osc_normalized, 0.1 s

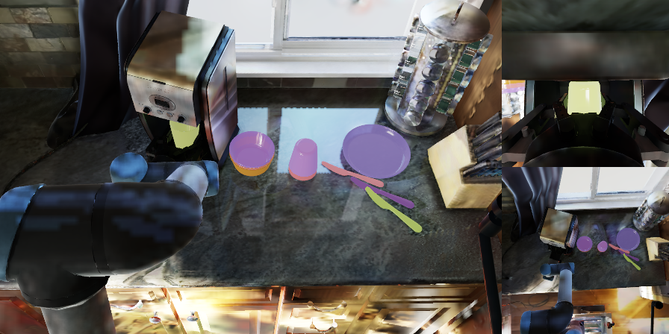R 668 87 84, 95 -30 -8, 30 95 -1, 66. Camera -85 -101 997, 58 1 -81, 2 -100 0

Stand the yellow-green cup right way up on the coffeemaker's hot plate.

[0.000, -0.002, 0.001, 0.000, 0.000, 0.000, 0.39]
